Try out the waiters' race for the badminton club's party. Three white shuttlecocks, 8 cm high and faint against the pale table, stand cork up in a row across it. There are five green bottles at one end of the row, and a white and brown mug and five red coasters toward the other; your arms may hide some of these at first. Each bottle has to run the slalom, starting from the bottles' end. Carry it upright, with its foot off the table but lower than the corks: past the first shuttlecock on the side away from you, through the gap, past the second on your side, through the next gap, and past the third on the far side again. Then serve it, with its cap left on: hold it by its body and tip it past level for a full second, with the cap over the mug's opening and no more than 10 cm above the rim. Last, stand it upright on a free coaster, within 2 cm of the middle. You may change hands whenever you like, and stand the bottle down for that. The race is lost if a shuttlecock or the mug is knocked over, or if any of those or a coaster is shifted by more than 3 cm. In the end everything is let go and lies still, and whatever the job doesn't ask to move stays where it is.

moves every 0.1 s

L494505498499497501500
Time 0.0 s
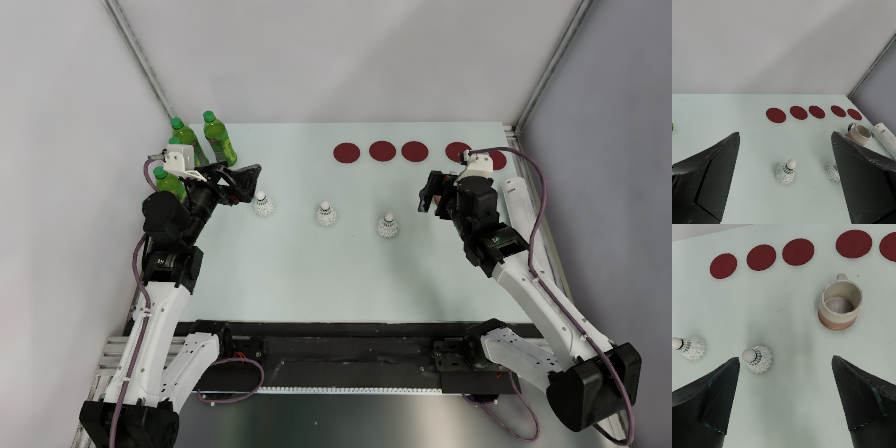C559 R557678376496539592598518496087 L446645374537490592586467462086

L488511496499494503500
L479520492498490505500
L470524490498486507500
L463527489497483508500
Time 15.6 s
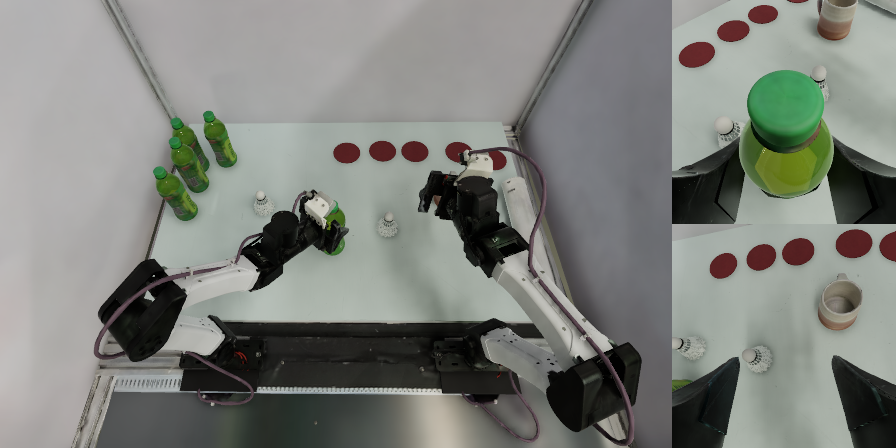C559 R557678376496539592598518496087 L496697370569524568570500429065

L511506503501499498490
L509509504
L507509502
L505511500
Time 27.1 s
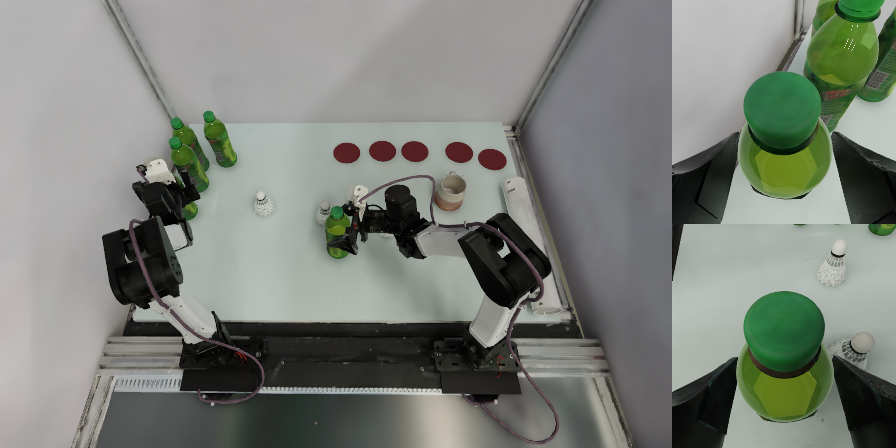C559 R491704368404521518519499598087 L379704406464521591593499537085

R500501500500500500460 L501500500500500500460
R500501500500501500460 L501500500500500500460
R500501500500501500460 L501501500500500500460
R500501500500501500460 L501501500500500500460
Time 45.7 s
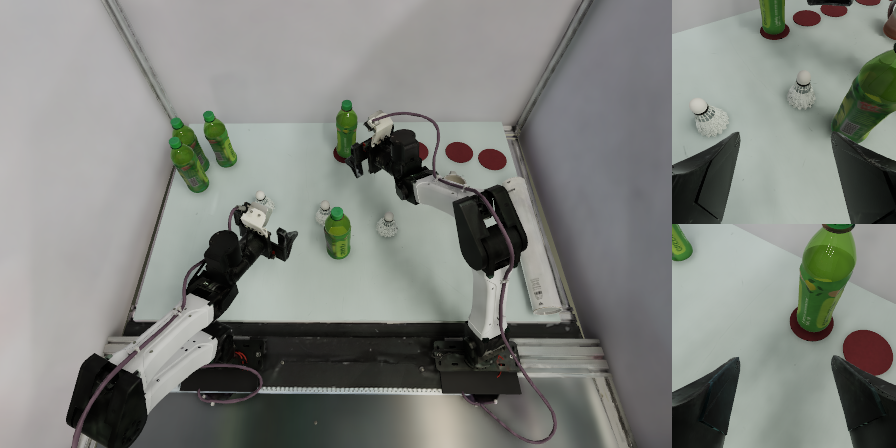C559 R511695425442526577580502560086 L460695367549518585587499450085

R508488458506482502500 L461506518497489502500
R508490457505482501500 L461506519497489502500
R508492456505482501500 L462504521498489502500
R507493455505482501500 L462500523499489501500
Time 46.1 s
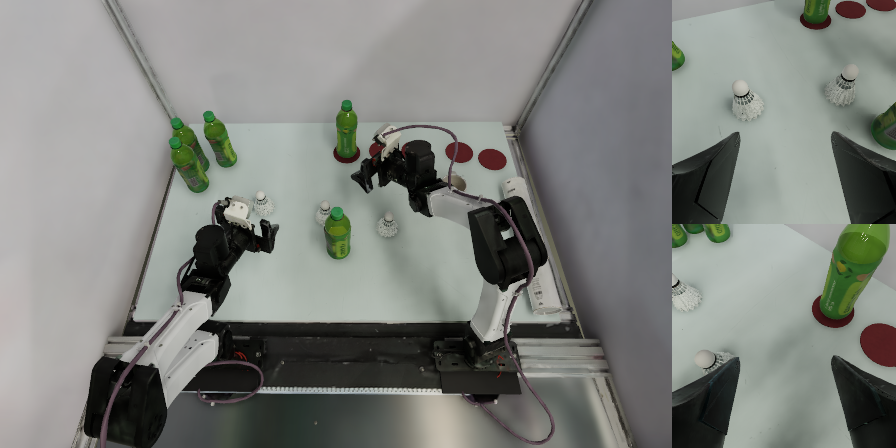C559 R513694410429524566568502573086 L445699373534524591594498466085

R507494454504482501500 L462493526502489501500
R508496454504482501500 L462485529504489500500
R508497453503482501500 L462480532506489501500
R508499452503482500500 L461478533507488501500
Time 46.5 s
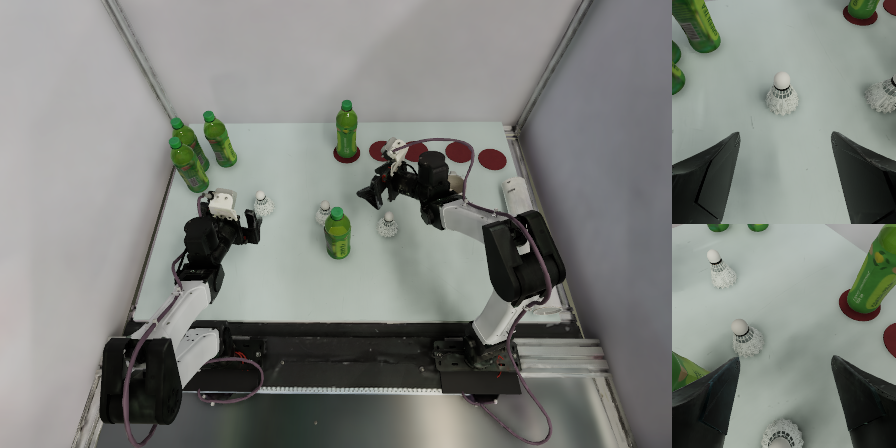C559 R515694397419522554556502583086 L433701379520527594598497480085

R507500452503482500500 L461479532507488501500
R506503451502482500500 L459480532507488501500
R506506450500482500500 L457480532506487502500
R504510449499482499500 L455480533506486502500
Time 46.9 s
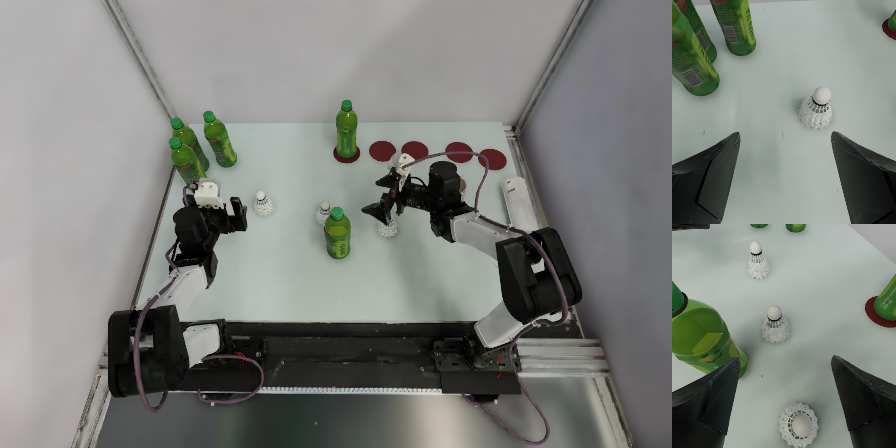C559 R516692386412520543544499590086 L423701386510526596600497491085

R502512448498482499500 L455481533506486502500
R498514448497482498500 L454482533506485502500
R494516448497482498500 L453484532506484502500
R490517455496485498500 L453484533506484502500
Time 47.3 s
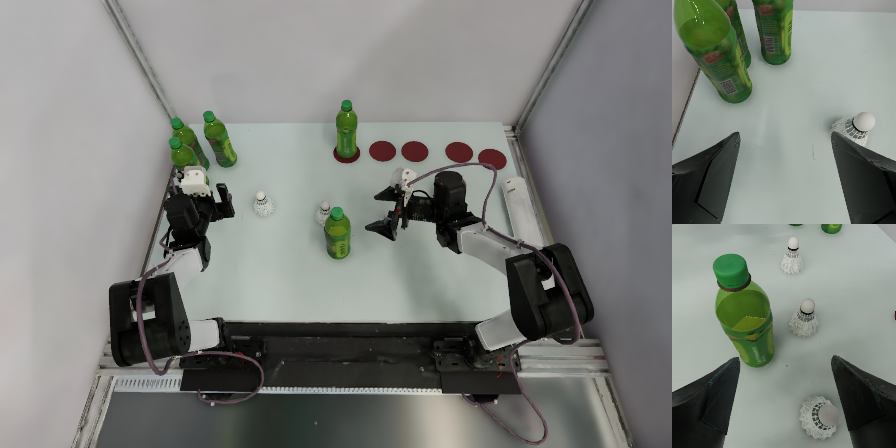C559 R515693372406519528528496596086 L410700395495526596600499506085

R488518462496488499500 L454484532506485502500
R490516473495491499500 L464485526505488501500
R496513483496495499500 L469486523505490501500
R499508490497497499500 L473487521505492500500
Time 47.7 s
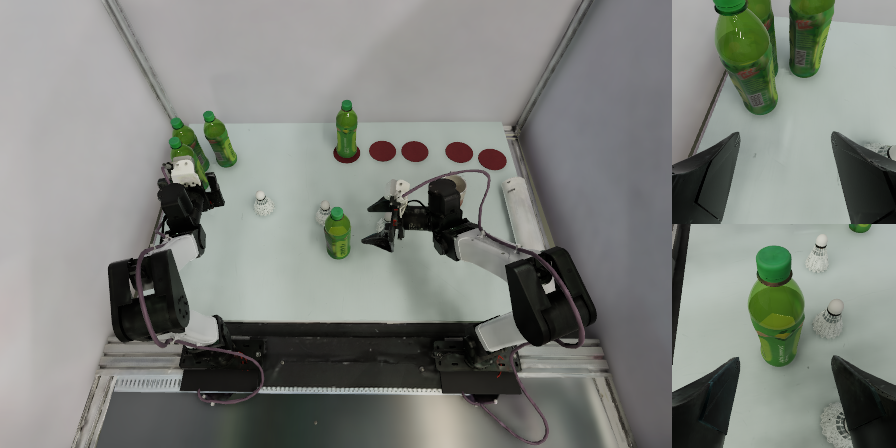C559 R512695366404520521521498598086 L401699401485525596599500516085

R500508492497498499500 L474488522505492500500
R500508492497498499500 L475490520504492500500
R500508492497498499500 L480490517504494500500
R500508493497498499500 L483489515504495500500
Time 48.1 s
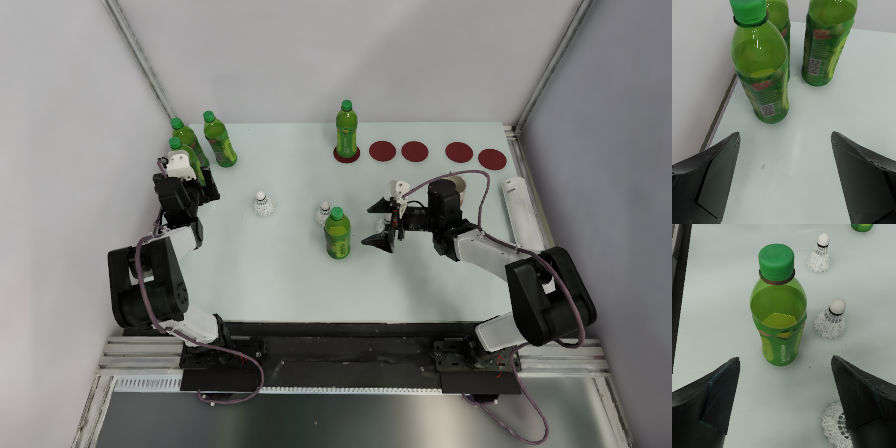C559 R512695365404520520520498598086 L397699405480525595598500521085

R501506494 L484490514504495500500
R501504497 L484491514504495500500
R501503498 L484491515504496500500
R501502499 L484492515504496500500
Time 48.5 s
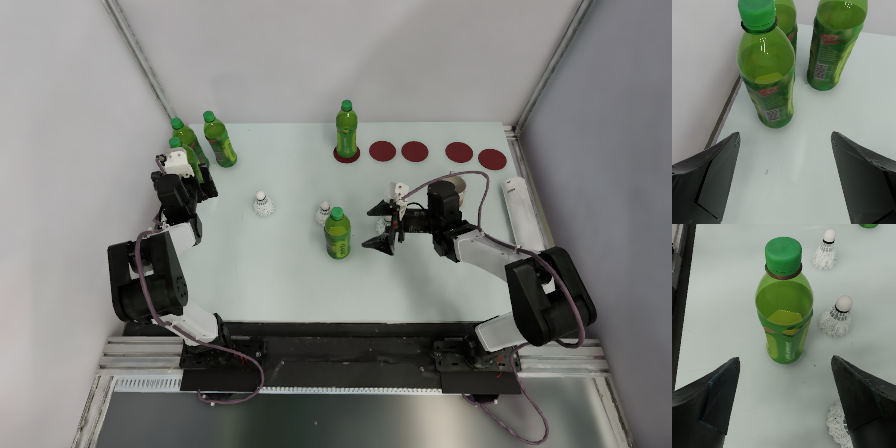C559 R512696364404521518519500598086 L395699407478525594597501523085

L485491514504496500500
L488490511505496500500
L490490509504497500500
L491490508504497500500
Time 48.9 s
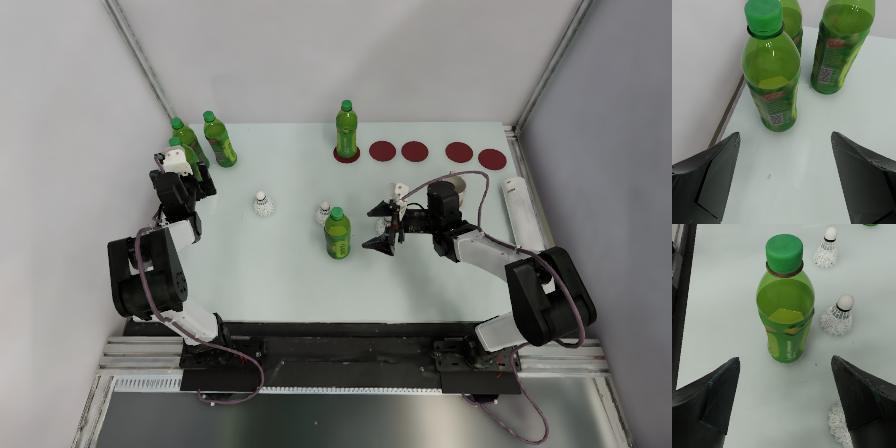C559 R512697363404521518519501598086 L394699408477524594597501524085

L492490508504498500500
L492490508504498500500
L493491507504498500500
L495494504503498500500
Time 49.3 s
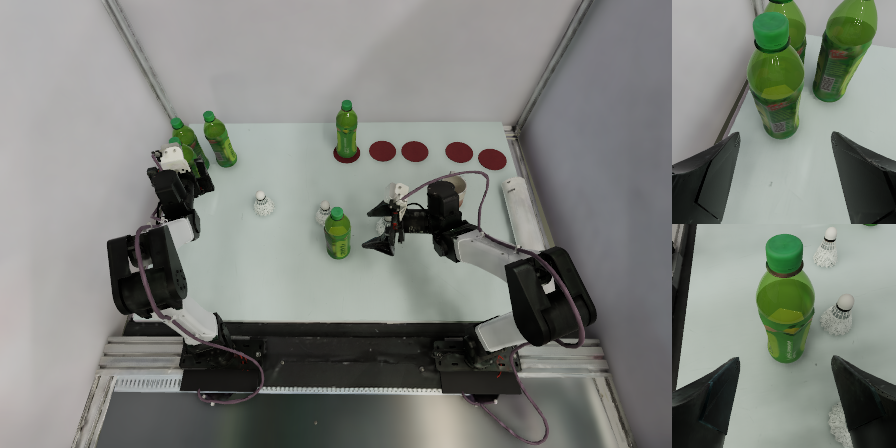C559 R512697363404521518519501598086 L392697410475522594597500525085

L498498502
hold
hold
hold
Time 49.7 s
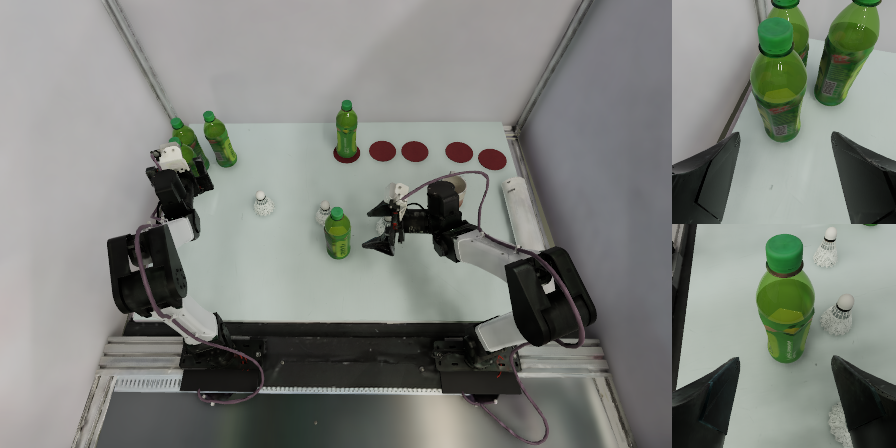C559 R512697363404521518519501598086 L392697411474521594596499527085

hold
R494503505501503499500 L498503507
R488506510501505499500 L496505513
R477510513502505499500 L492509524
R469513516501505499500 L489512530
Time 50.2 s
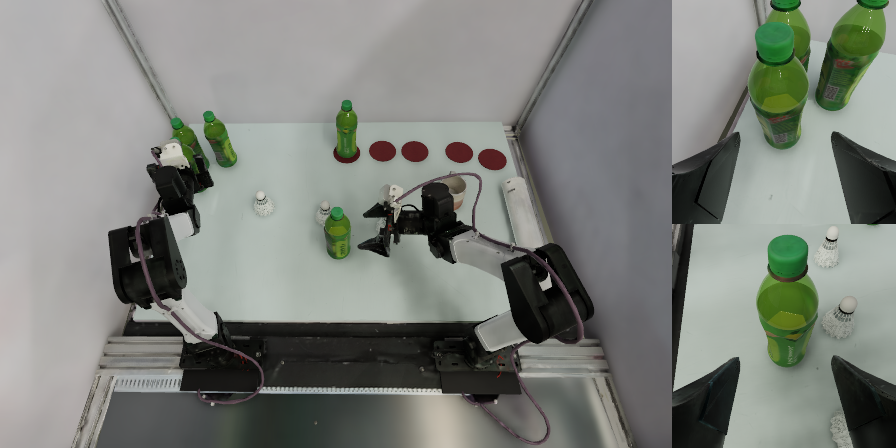C559 R509699363404523518519500598086 L390699416474521594596499527085

R465512517501505500500 L488511532
R467503519503505502500 L489509529
R470493522505505504500 L491506523
R474487522506504505500 L493504519
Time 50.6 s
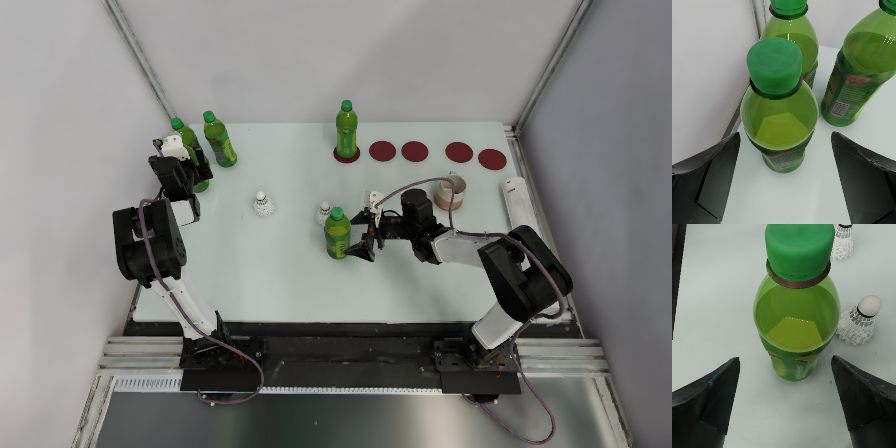C559 R500706364405526517519503598086 L387702425474521594596499527085

R477487520505504504500 L494503516
R479489517505503504500 L496504513
R482490515504503504500 L497504510
R484490514504502504500 L498503508
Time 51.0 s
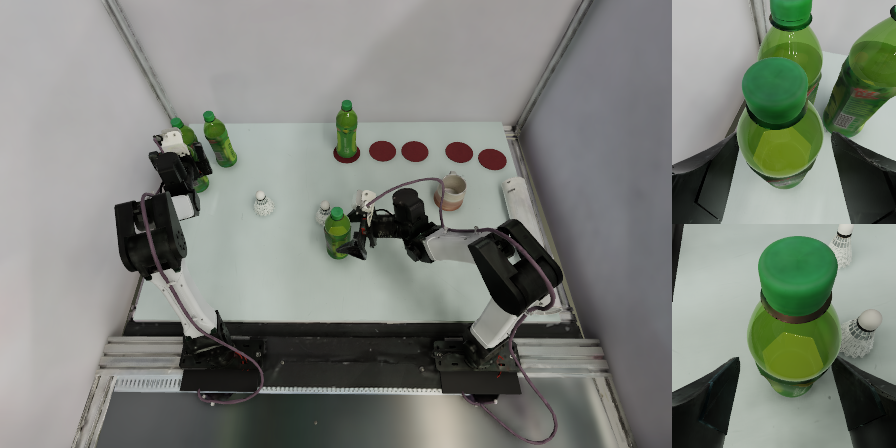C559 R496706365405525518519502598086 L386703429474521594596499527085

R484490513503502504500 L498503507
R483488512504501504500 L497503507
R483489511503500504500 L497504507
R486489511503501504500 L498504505
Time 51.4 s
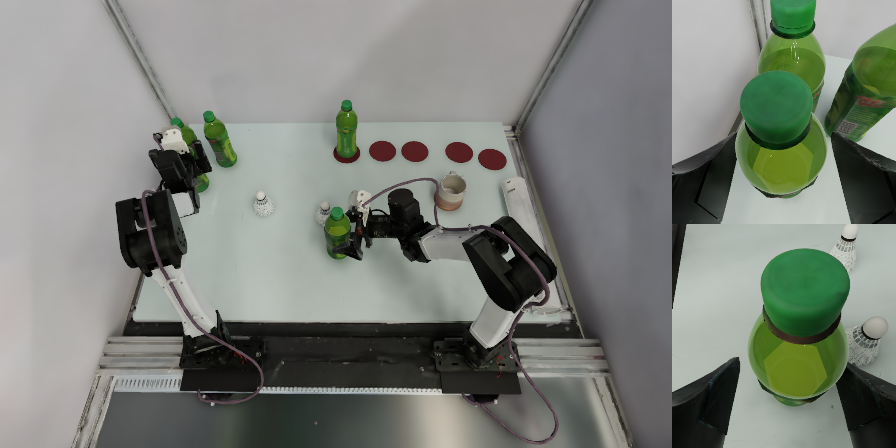C559 R493707365404524516517502598086 L384704432473520594596499527085

R490489512503502503500 L500503503
R491489511503502503500 L501502501
R492488511504502503500 L501502500
R492488511504502503500 L501502500
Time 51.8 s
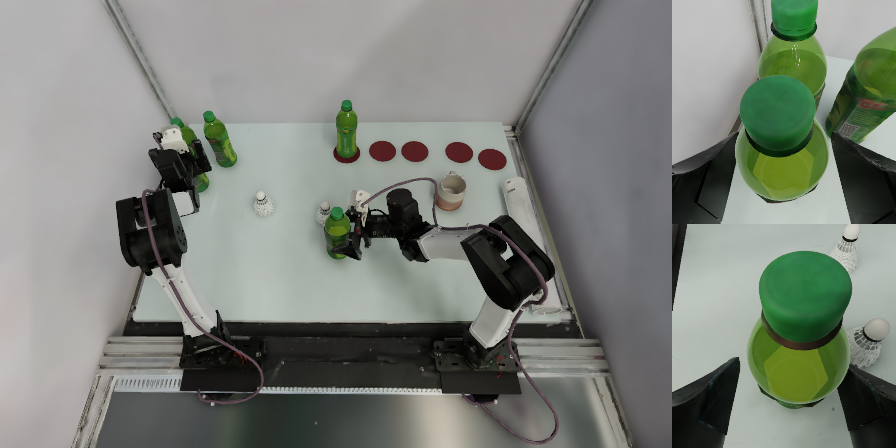C559 R493707365404524516517502599086 L384704432473520594596499527085

R492488512504502503500 L502502499
R493490511503502503500 L501502499
R496494507502502502500 L501502499
R499499503 L501502499
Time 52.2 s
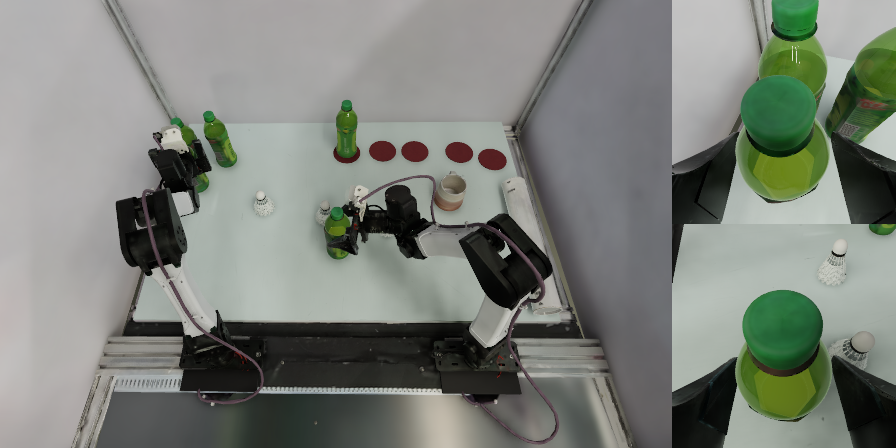C559 R491704368404521518519499598086 L384704432473520594596499527085

L501502499
L501502499
R500502499 L501502499
R501502498 L501502499
R501502498 L500502499
R501502498 L500502499
R501502499 L500502499
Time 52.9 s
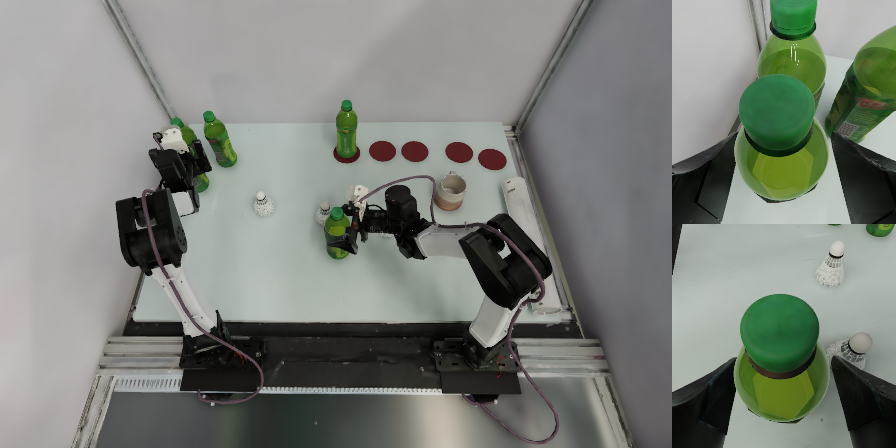C559 R491703368404521519519499598086 L384704432474521594596499527085

R501502499
R501502499
R501502499
R501502499499499500460 L500501500499500500460
R501502499499499500460 L500501500499500500460
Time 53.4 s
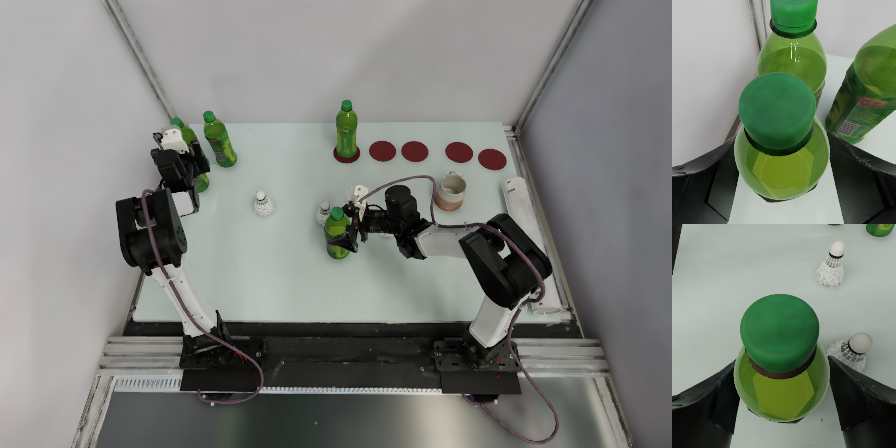C559 R491703368404521519519499598076 L384704432474521594596499527075

R501502499499499500460 L500500500500500500460
R501502499500500499460 L501500500500500500460
R500502499500500499460 L501500500500500500460
R500502499499500500460 L501500500500500500460
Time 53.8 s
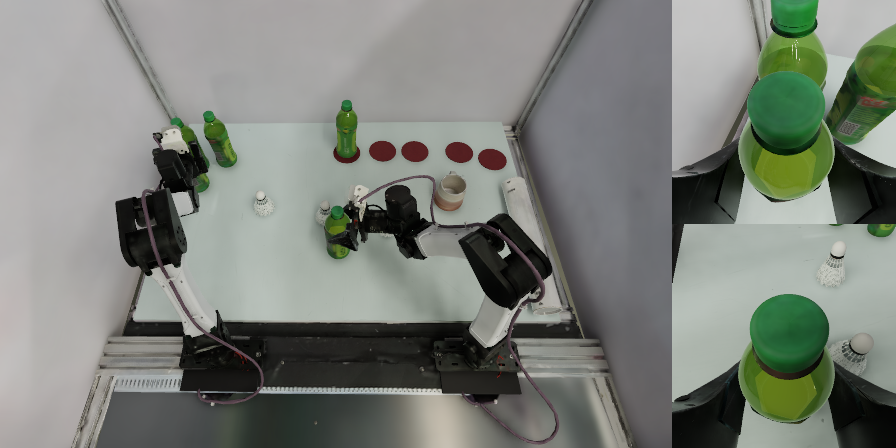C559 R491703368404520519519499598066 L384704432474521594596500527065

R501496499 L501494500
R501490499 L501488500
R501480499 L501479500
R501470499 L501469500
R500465499 L501464499
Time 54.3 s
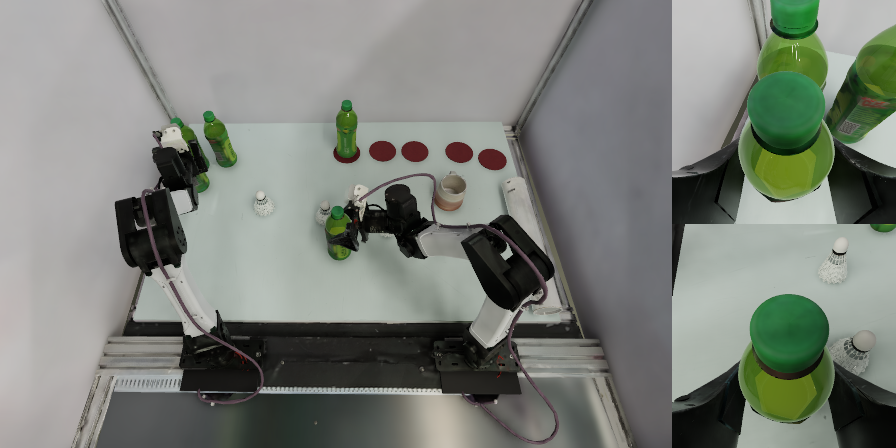C559 R491703367404523518519502598066 L384704432474524593596499527065

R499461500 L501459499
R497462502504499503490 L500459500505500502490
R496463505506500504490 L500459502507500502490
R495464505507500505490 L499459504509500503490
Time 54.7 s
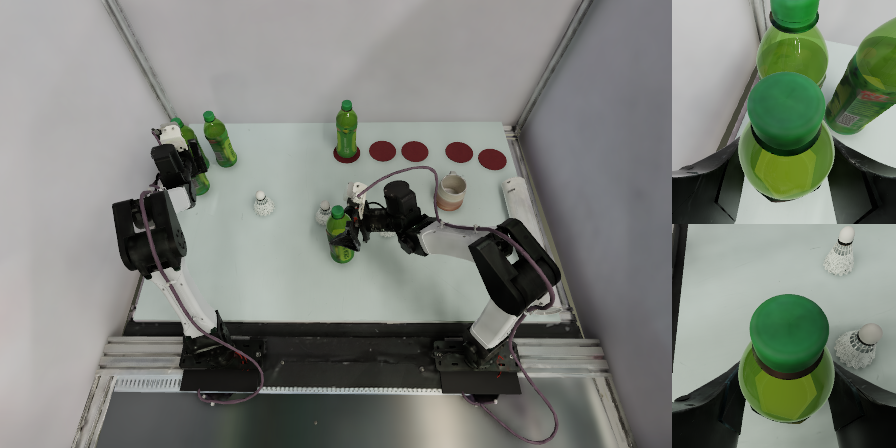C559 R492703366405527517519506598066 L385704431475530592596499527065

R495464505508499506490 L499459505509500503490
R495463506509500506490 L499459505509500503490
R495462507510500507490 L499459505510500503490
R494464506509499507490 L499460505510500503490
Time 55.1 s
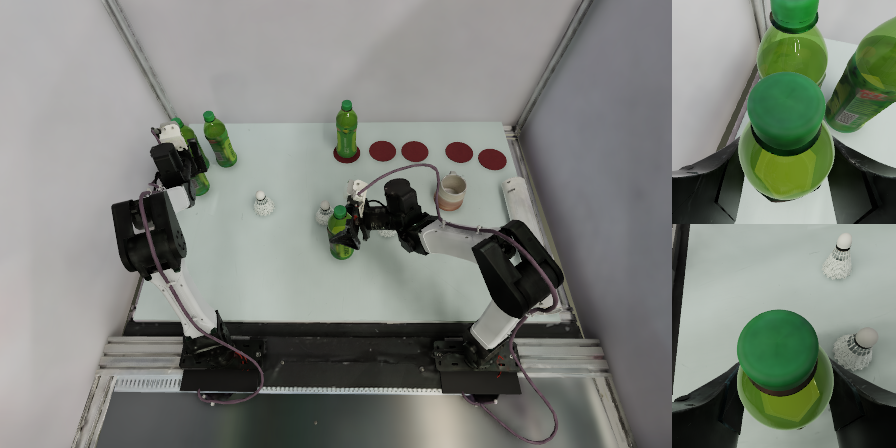C559 R492697367405524518519503598064 L385703430475530592596499527065

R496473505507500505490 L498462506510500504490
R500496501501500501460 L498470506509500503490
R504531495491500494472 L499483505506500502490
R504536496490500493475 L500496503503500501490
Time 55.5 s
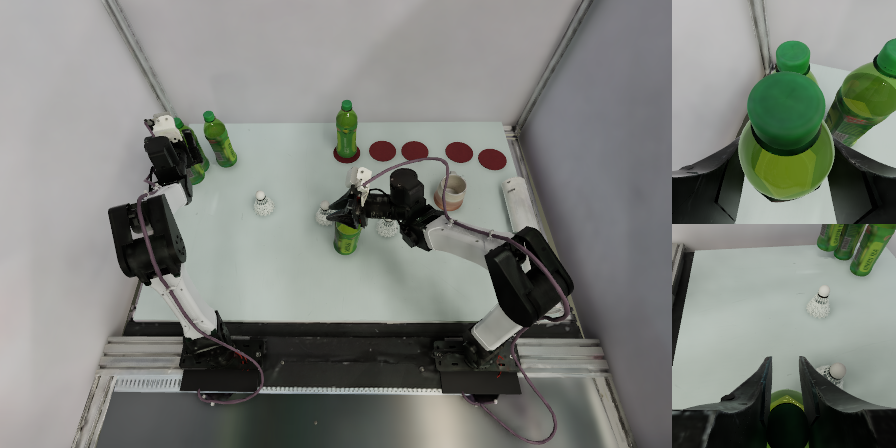C559 R490685369403514519518493598024 L384693432474522594596499527065

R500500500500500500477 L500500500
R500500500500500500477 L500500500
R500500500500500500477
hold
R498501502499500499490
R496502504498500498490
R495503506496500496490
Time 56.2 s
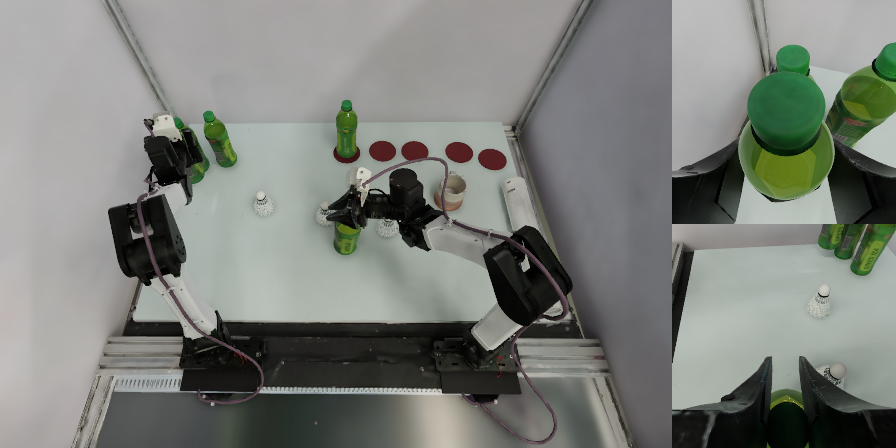C559 R490686369403515519518494598024 L384693432474521594596499527065

R493503509495500495490
R493503509495500495490
R495503507496500496490 L500502499
R495502506497500496490 L500502499
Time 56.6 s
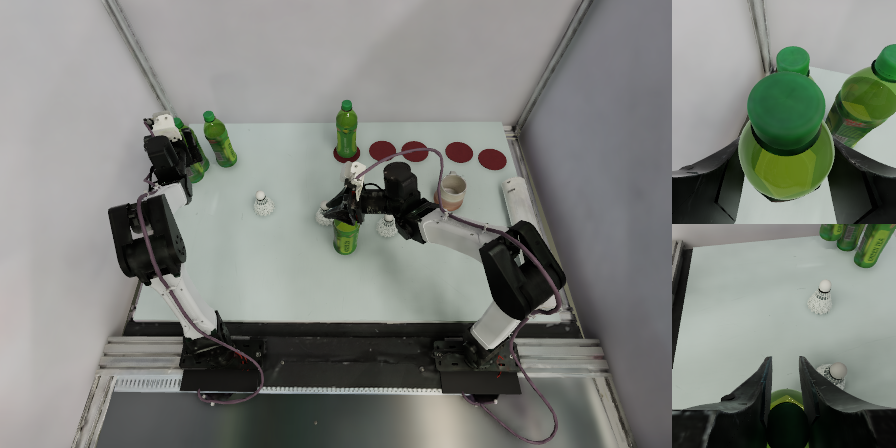C559 R488686372403518518518498598024 L384692432474521594596500527065

R495502506497500496490 L500502499
R495502505498500496490 L501502499
R496501503499501497490
R498501502
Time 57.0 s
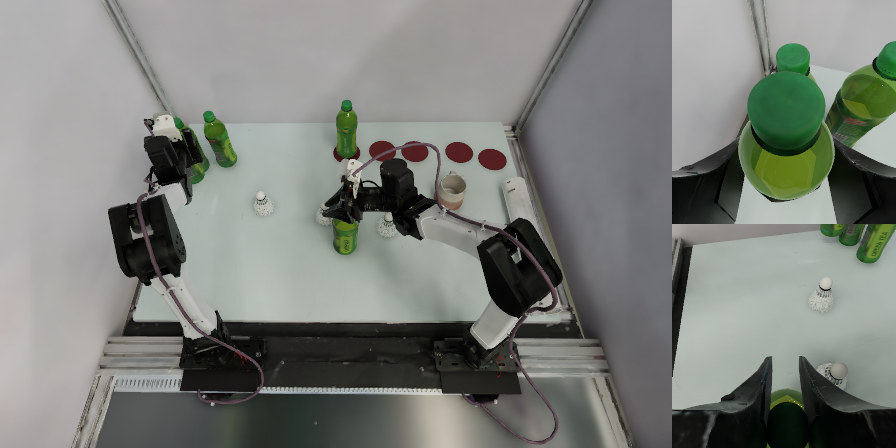C559 R487687372404521517518500598024 L384693432474522594596499527065

R499501502
R499501502
R499500502
R499500502
hold
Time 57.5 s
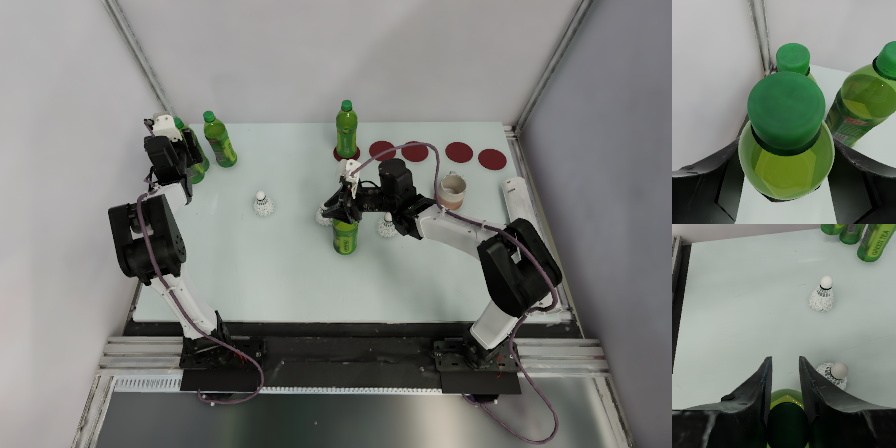C559 R487687372404522517518500598024 L384693432474522594596499527065

hold
hold
hold
hold
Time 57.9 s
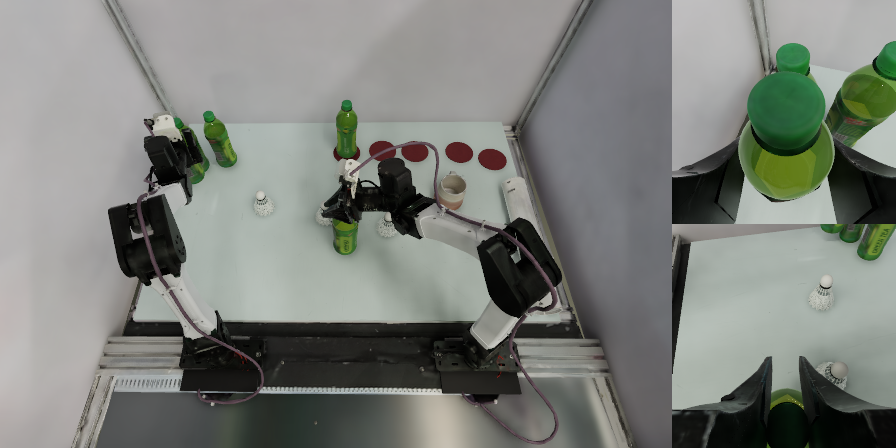C559 R487687373404522518518500598024 L384693432474522594596499527065

R500499501500500500540
R500499501500500500540
R500499501500500501540
R499494501502499502527
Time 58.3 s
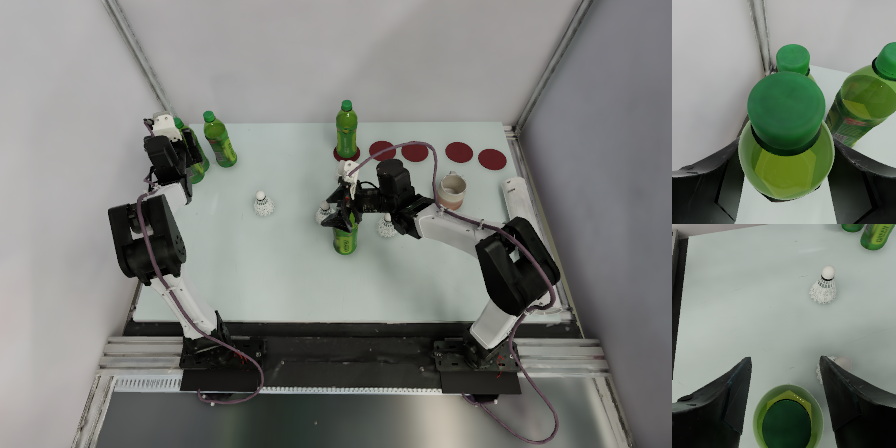C559 R487690373405525518519502598064 L384693432474522594596499527065

R498490501503499503523
R498490501503499503516
R498490500503499503500
R498490501503499503500
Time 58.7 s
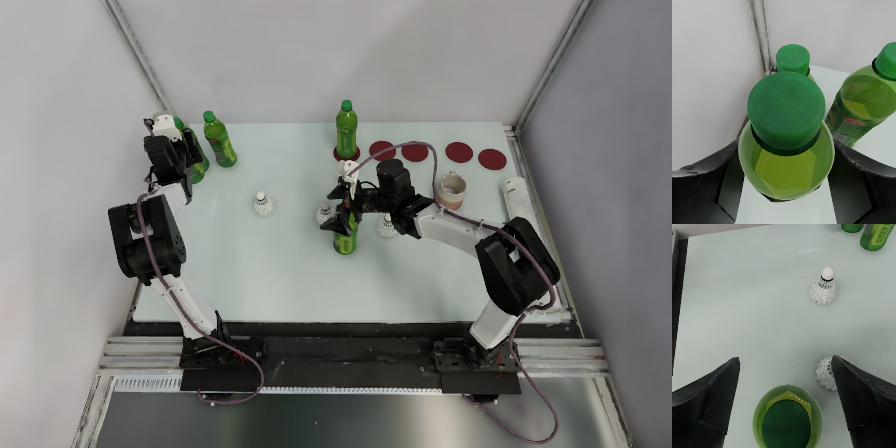C559 R487690373405525518519502598086 L384693432474522594596499527065

R498491500503499503500
R499492500502499502500
R499494499
R500496499
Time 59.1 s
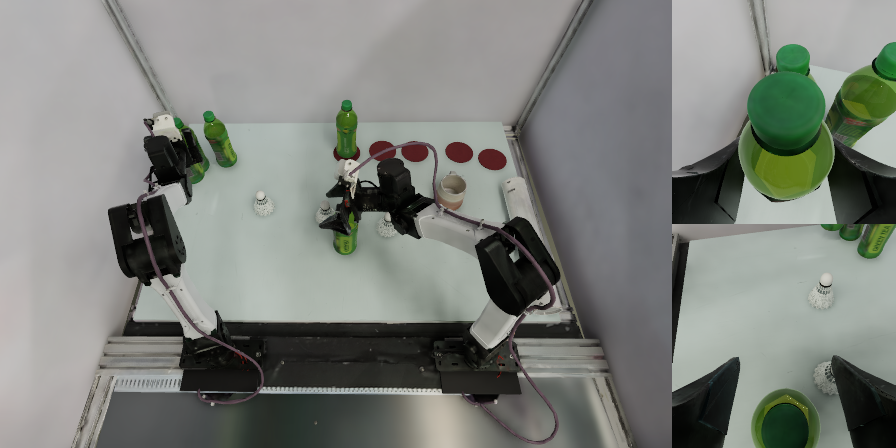C559 R487688373404523518518500598086 L384693432474522594596499527065

R507497498
R515498498
R525503496500500501500
R534511496
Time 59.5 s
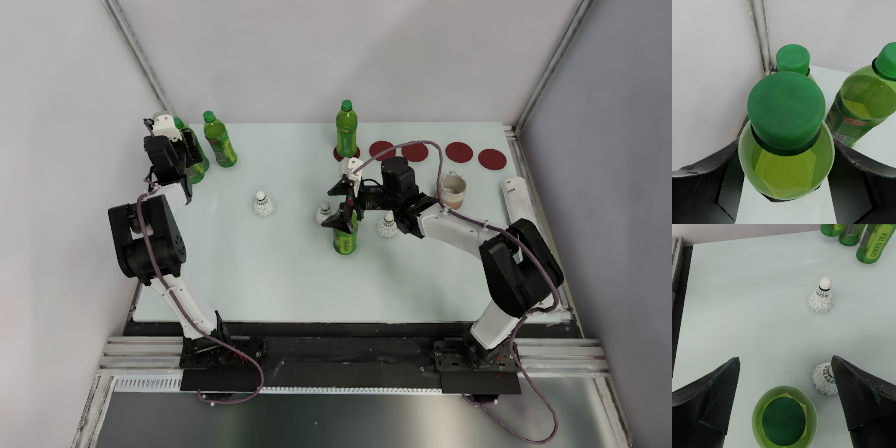C559 R489686373404521517518499598086 L384693432474522594596499527065

R529527495
R518536495
R508537495
R504537497
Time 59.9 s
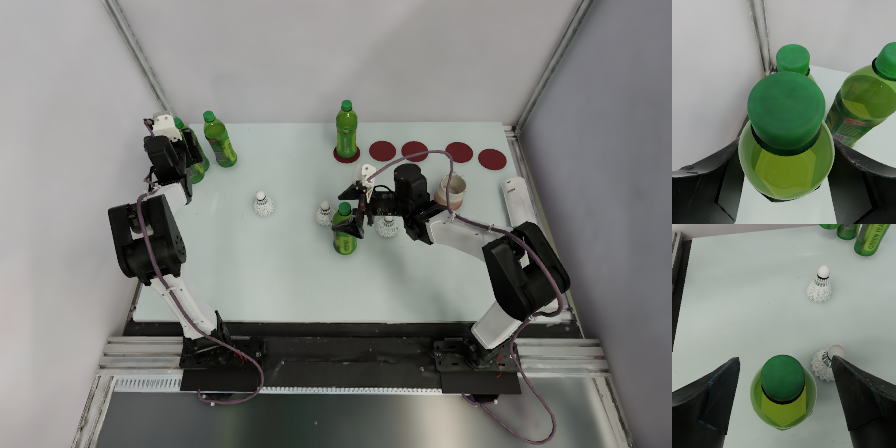C559 R494691372403519517518499598086 L384693432474522594596499527065

R504537498
R505535498
R505531498
R505526497
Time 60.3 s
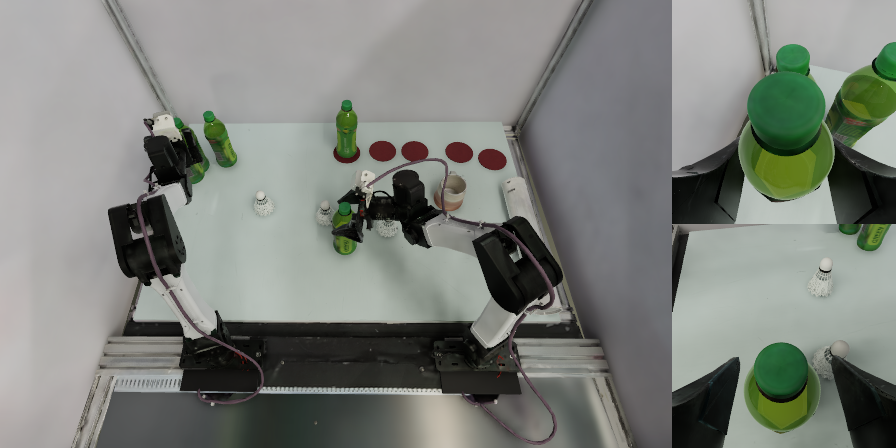C559 R494695372403519517517499598086 L384693432474522594596499527065

R505526497
R506528496497501498500
R506530497497501497500
R506532496496501497500
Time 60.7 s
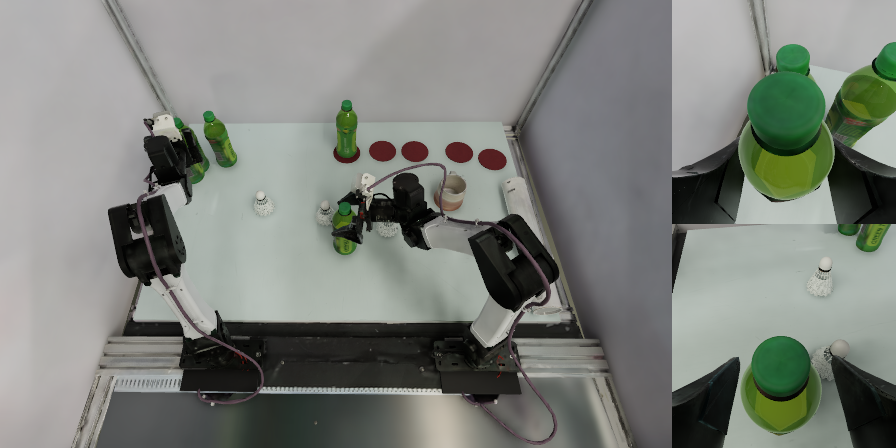C559 R494697372403518517517497598086 L384693432474522594596499527065

R506527497496501497500
R506523496496501497500
R506521496496501497500
R506521496496501497500
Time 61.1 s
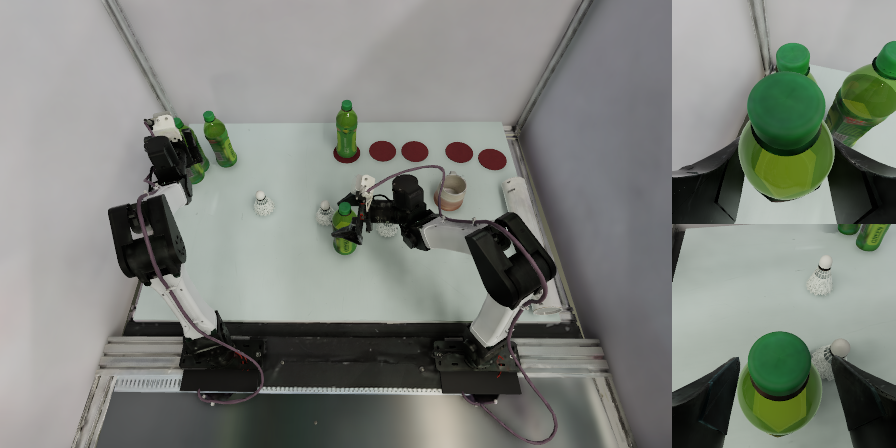C559 R494698373403517518517497598086 L384693432474522594596499527065

R506522495495501496500
R507522495495501496500
R506521496495501496500
R505515498497500497500
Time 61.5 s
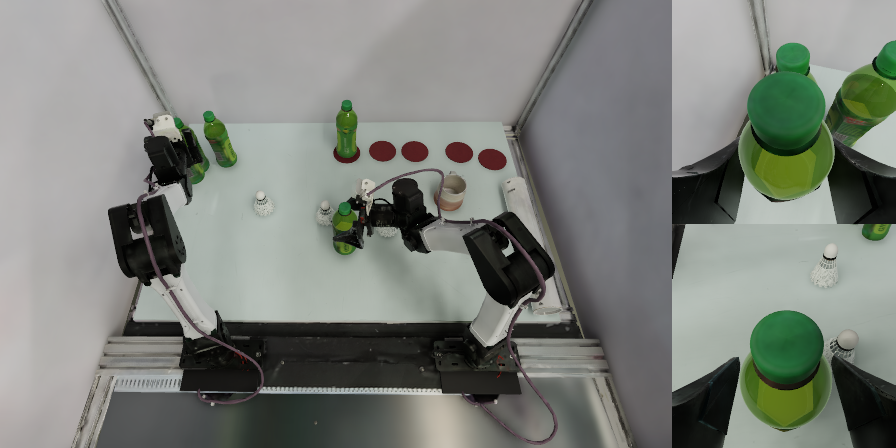C559 R494702371403519517517499598086 L384693432474522594596499527065

R503508500
R502503501
hold
hold
